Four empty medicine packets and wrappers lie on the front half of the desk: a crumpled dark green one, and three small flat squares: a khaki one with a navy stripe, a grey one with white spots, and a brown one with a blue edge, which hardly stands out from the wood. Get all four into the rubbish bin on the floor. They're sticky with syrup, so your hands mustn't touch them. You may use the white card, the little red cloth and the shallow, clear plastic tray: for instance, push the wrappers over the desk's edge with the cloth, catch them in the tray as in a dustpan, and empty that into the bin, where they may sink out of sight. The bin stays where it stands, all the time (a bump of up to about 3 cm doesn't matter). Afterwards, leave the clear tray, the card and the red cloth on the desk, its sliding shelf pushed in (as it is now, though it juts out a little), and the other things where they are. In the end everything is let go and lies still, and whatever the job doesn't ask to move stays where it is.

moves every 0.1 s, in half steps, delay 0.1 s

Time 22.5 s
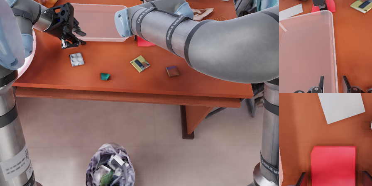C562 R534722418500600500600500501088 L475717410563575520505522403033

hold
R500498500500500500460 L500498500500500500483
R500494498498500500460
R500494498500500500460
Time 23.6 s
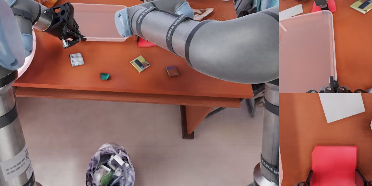C562 R534722418500600500600500502067 L475716410563575520505522403003

R531426487500510502490 L484426464
R542416482498518502490 L488412438
R548424479497546506490 L511430393
R553432477497570510490 L533452355500502500497
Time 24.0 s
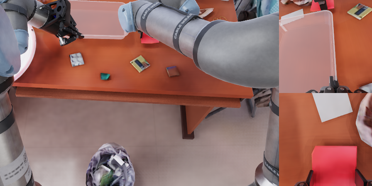C562 R537714417500600500600500499067 L473709407563575520505522403003

R559442474497596512490 L552474322
R563446472498614516490 L567488302500504500497
R559456472498626516490 L574496290
R553462475498632518490 L576500285
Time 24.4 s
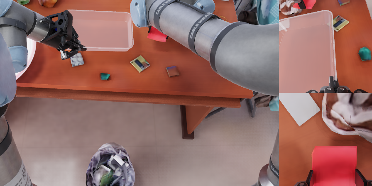C562 R543706414495600500593505464067 L478704388563575519504522402003

R540474480498634518490 L579502283500504500497
R528484485498636518490 L579504281
R519490488498636518490 L577504281
R513496489496636520490 L577504281500504500497
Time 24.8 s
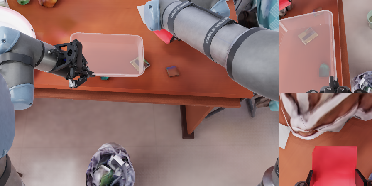C562 R549703411489599504560510420067 L488704362564575519503521402003

R511498489498636520490 L579506281
R511498491498636520490 L581508283500506500497
R511500491498636520490 L597524303
R511500491498636520490 L611538324
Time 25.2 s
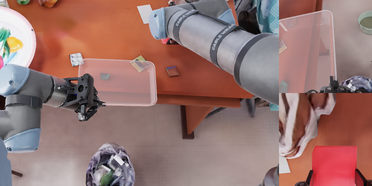C562 R550702410486598511507512401067 L498705336564575518502521402003

R511500491498636518490 L630562373
R509500491498636518490 L644582414
R509500491498636518490 L653598455
R509500491498636518490 L658608484
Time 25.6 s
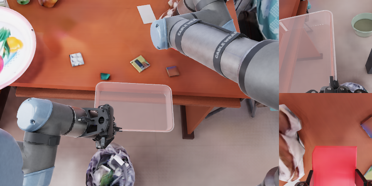C562 R551702409487597518452510413067 L512711320564575517500522402003

R509500491498632518490 L643602501
R509502491498626518490 L624592507
R507520493499604514490 L588566505
R507538495499582512490 L556544502
